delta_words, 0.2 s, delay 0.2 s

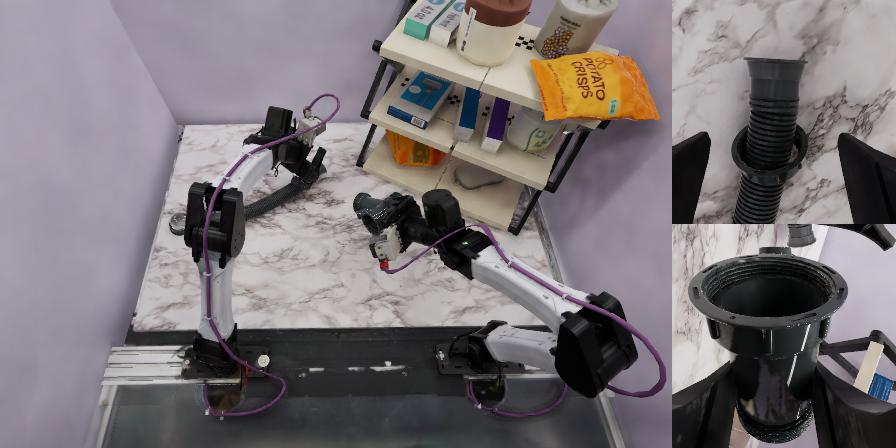R 127 764 475, -67 50 54, -32 -86 39, 48. L -91 842 677, 47 72 51, 74 -1 -67, 85. Camera 940, 0 87 50, 100 0 0

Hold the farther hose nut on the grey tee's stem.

R right 2 up 1 near 3 ccw 1 close 44 L left 4 down 1 near 3 tipaway 2 ccw 2 tipright 1 open 1
